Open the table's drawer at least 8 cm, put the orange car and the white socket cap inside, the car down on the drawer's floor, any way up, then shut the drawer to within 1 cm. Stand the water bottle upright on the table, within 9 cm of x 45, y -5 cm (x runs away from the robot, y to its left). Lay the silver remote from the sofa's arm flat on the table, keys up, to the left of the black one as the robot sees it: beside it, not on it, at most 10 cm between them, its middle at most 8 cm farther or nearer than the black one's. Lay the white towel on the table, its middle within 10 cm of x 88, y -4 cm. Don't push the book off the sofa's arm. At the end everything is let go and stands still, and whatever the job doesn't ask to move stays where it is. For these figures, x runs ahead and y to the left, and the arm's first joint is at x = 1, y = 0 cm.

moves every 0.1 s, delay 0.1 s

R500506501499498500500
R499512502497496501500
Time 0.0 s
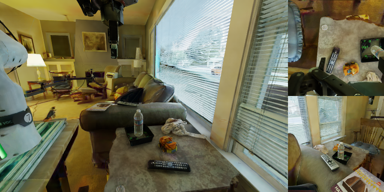C516 R470500363498600498474502596088e356416335

R499529506493490501500
R499543509489485501500
R500564514484478502500
R499579517480473503500
R499589519478469504500
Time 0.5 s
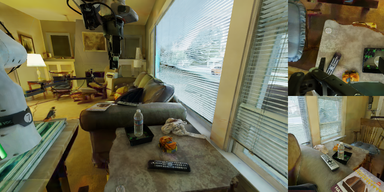C516 R468513366496599486460511591088e362414337

R499595520477468504500
R500596521477468505500
R500597522478468505500
R497597525480468505495
R494598526482467504495
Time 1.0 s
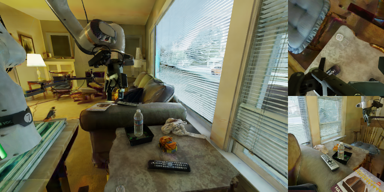C516 R466547371504589455426533559088e386413349

R489598527486467504486
R486598529489466504490
R479597528494466504478
R474596528497465503486
R468594525500465503469
